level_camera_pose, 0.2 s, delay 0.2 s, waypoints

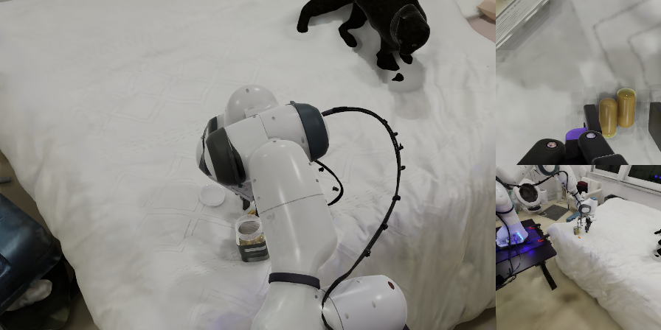R 13 1426 1385, 0 100 0, -77 1 64, 37. Camera 1454, 0 68 74, 100 0 0
R503856596500600500423501564037

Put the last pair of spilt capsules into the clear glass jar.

R503859596500600500422500563037
